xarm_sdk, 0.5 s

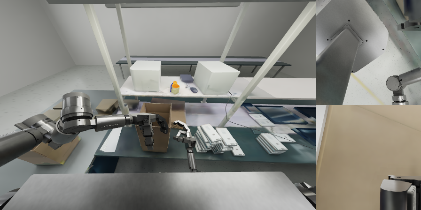R 429 -135 261, 20 94 26, -94 10 34, 120, tips -60 -30 152, -99 -164 147, -77 -188 143, -5 -90 65. L 272 18 463, -69 -24 -68, 72 -33 -61, 123, tips -62 49 146, -92 187 127, -70 213 122, -11 105 32. Base. Camera 56 1 860, 76 -1 -65, -1 -100 0
right.set_servo_cartesian([428.5, -134.7, 261.1, 52.5, 64.8, 133.3])
right.set_gripper_position(822)
right.move_thumb(-59.9, -29.7, 151.5)
right.move_index(-99.2, -164.5, 146.8)
right.move_middle(-76.8, -187.6, 142.7)
right.move_ring(-5.5, -90.3, 64.8)
left.set_servo_cartesian([272.5, 17.8, 463.1, -138.0, 23.8, 85.1])
left.set_gripper_position(811)
left.move_thumb(-61.7, 49.1, 146.2)
left.move_index(-91.7, 186.8, 127.4)
left.move_middle(-70.1, 213.4, 122.0)
left.move_ring(-11.2, 104.9, 32.0)
base.move(0.0, 0.0, 0.0)

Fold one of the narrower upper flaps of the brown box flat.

right.set_servo_cartesian([428.5, -134.5, 261.2, 52.5, 64.8, 133.3])
right.set_gripper_position(850)
right.move_thumb(-59.9, -30.1, 151.5)
right.move_index(-98.8, -163.9, 146.9)
right.move_middle(-76.4, -187.0, 142.8)
right.move_ring(-5.5, -90.2, 64.8)
left.set_servo_cartesian([271.8, 65.0, 418.1, -141.5, 9.7, 75.6])
left.set_gripper_position(817)
left.move_thumb(-62.2, 49.7, 146.2)
left.move_index(-91.4, 186.3, 127.6)
left.move_middle(-69.9, 213.0, 122.2)
left.move_ring(-11.1, 104.9, 32.3)
base.move(0.1, -0.1, 0.0)
